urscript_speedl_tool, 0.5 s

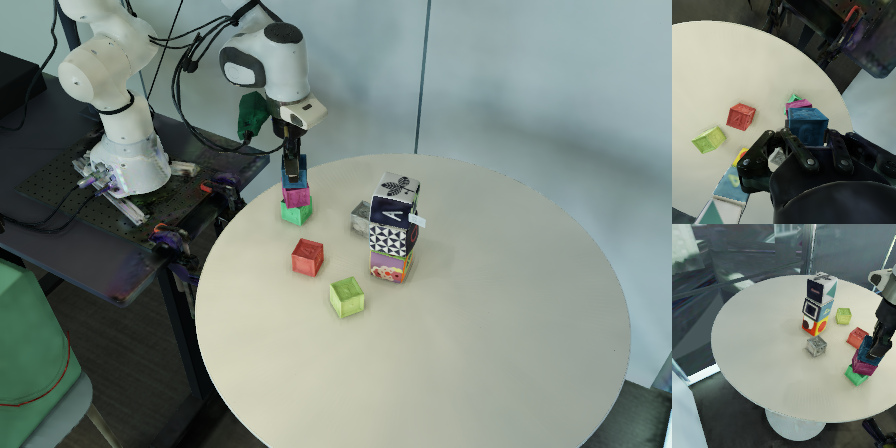R -103 970 1146, 1 100 0, -3 0 100, 51. Camera 1115, -1 71 71, 100 1 0

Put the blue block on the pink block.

speedl(in_tool([-0.001, 0.001, 0.006, -0.01, 0.01, 0.00]), a=5)
rq_move(35)
